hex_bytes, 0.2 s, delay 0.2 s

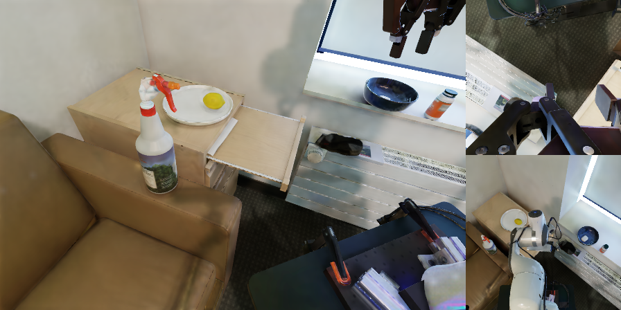R 339 130 436, 17 98 -12, -98 15 -15, 50. Camera 484, 5 70 71, 100 -7 0

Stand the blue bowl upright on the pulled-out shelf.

7467728728037DE80171A
